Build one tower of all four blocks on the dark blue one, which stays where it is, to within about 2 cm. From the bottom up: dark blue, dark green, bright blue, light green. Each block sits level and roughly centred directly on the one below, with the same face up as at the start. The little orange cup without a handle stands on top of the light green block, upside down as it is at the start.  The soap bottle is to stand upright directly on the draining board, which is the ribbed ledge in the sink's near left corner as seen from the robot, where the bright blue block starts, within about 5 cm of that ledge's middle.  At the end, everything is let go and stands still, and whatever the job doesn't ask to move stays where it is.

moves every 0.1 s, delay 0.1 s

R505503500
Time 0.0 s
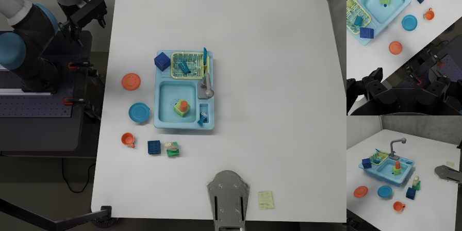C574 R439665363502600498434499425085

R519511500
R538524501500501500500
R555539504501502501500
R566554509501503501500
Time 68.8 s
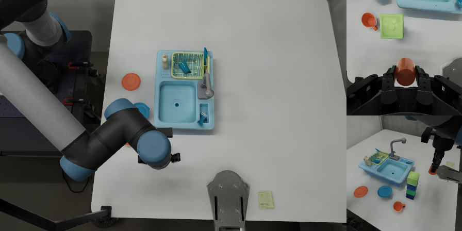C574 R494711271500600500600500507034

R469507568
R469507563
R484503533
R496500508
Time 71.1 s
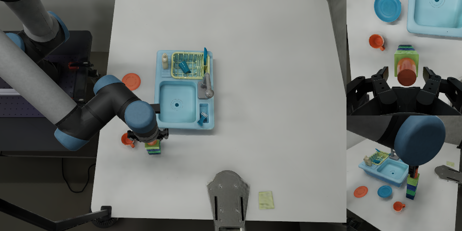C574 R484718292500600500600500507070

R501456499500500500509
R500449499
R501452499
R500470500
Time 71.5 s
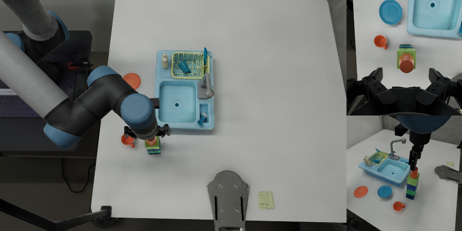C574 R484703292499600501600501507085

R501486499
R500497500
R501497499
R501497499
R501497499
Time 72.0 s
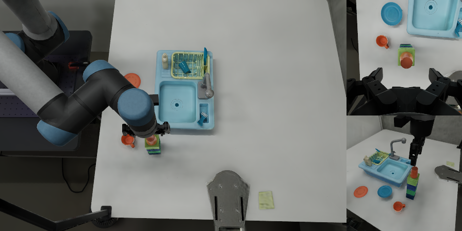C574 R484698292499600501600501507085

R500499500
hold
hold
hold
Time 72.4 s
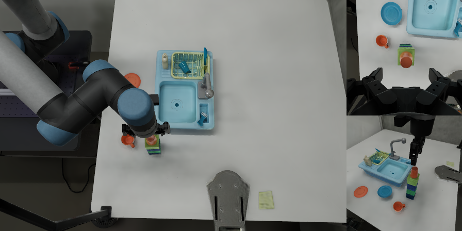C574 R484698291499600500600500507085

hold
hold
hold
hold
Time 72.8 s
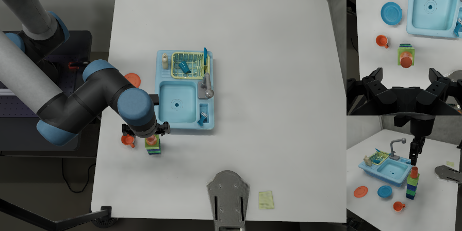C574 R484698291500600500600500507085

hold
hold
hold
hold
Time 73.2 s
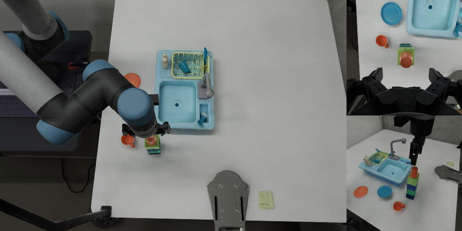C574 R484698291500600500600500507085

done
